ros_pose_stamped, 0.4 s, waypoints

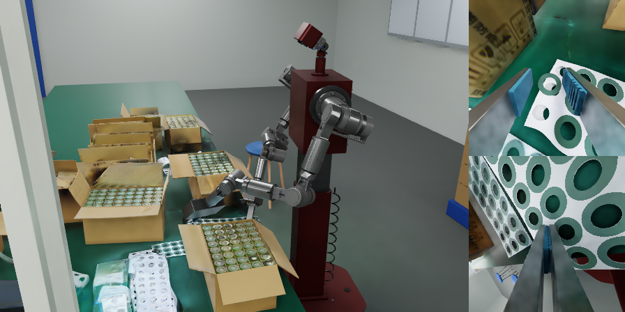R 292 114 16, 26 45 -85, -37 -77 -52, 0. L 533 120 43, 44 -56 -70, -85 -52 -12, 38. Camera 527 1774 917, -10 -93 -34, -99 10 0
right_pose: {position: {x: 0.2920, y: 0.1139, z: 0.0164}, orientation: {x: -0.938, y: 0.218, z: -0.081, w: 0.258}}
right_gripper: {position: 0.0000}
left_pose: {position: {x: 0.5328, y: 0.1203, z: 0.0434}, orientation: {x: 0.793, y: -0.470, z: 0.361, w: 0.138}}
left_gripper: {position: 0.0377}

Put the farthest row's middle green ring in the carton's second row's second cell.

right_pose: {position: {x: 0.2899, y: 0.1124, z: 0.0148}, orientation: {x: -0.939, y: 0.218, z: -0.080, w: 0.253}}
left_pose: {position: {x: 0.5335, y: 0.1198, z: 0.0372}, orientation: {x: 0.792, y: -0.475, z: 0.363, w: 0.127}}
